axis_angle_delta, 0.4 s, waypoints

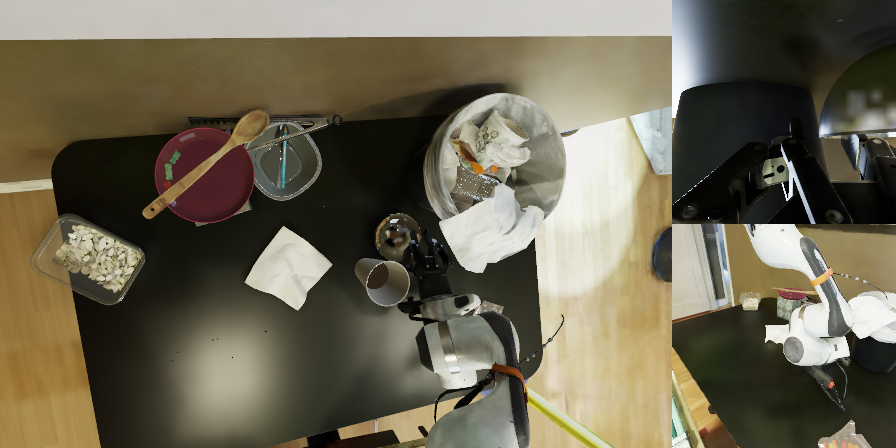R 668 -257 61, 88 -1 -48, 3 100 3, 34. Camera 760 121 840, -6 -20 -98, -5 -98 21

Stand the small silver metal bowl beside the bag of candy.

position: 0.2 0.1 -0.6; rotation: 0.42 0.84 0.34 0.8; gripper: 3.4
